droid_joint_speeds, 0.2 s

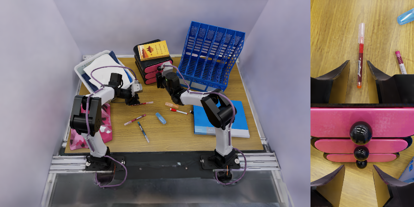R joints 36 117 70 32 14 3, 485 -1 109, 90 35 -27, 37 -93 1, 49. L joints -9 104 61 -20 50 57, 359 138 56, 16 -80 -57, -98 -19 -2, 29. Camera -164 42 953, 48 -1 -87, -1 -100 0

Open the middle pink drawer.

[0.00, -0.01, 0.00, 0.00, 0.00, 0.00, 0.43, -0.01, 0.00, 0.02, -0.02, -0.02, -0.01, 0.66]
